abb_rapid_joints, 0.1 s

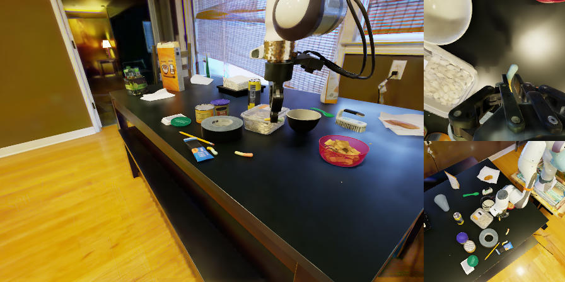R joints -6 23 5 -131 -5 155 -37, 528 -3 95, 0 1 -100, -65 76 0, 17. Camera 170 510 324, 72 -54 -45, -62 -78 -6
MoveAbsJ [-5.8,22.7,4.7,-131.3,-4.9,154.7,-37.4], vmax, fine, tool0;
g_MoveTo 16.7;

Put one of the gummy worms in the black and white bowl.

MoveAbsJ [-9.3,21.2,3.4,-132.4,-4.6,154.3,-40.9], vmax, fine, tool0;
g_MoveTo 0.0;
